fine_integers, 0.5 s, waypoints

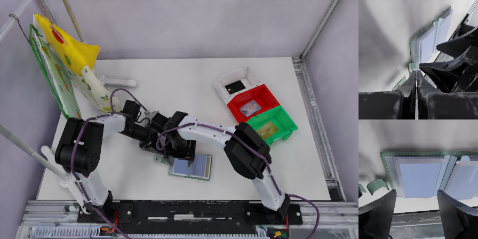R 188 32 29, -2 -4 -100, -12 -99 4, 63. L 231 102 40, -12 -81 -58, -9 -57 82, 0. Camera -134 2 972, 48 3 -88, 1 -100 -3
18752,3186,2926,30946,-1892,-305,6335,23065,10242,3959,21827,-1692,-847,0

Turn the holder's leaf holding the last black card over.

18717,3312,1087,31004,-1888,-277,6410,23078,10239,3967,21827,-1695,-843,0
